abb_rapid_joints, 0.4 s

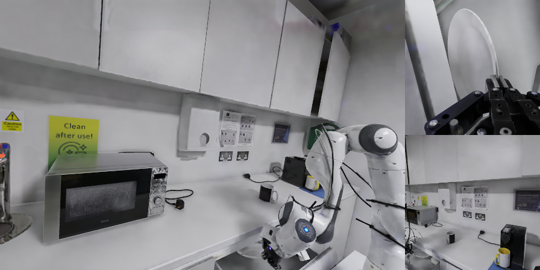R joints 28 16 27 -146 -80 138 52, 311 299 -100, 53 -24 -81, -79 19 -58, 4. Camera -119 965 501, 86 -50 -10, -49 -86 12
MoveAbsJ [27.5,16.5,27.1,-146.1,-80.5,137.8,51.8], vmax, fine, tool0;
g_MoveTo 3.9;

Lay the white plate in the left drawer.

MoveAbsJ [27.6,22.1,22.9,-146.3,-121.4,140.1,67.0], vmax, fine, tool0;
g_MoveTo 0.0;
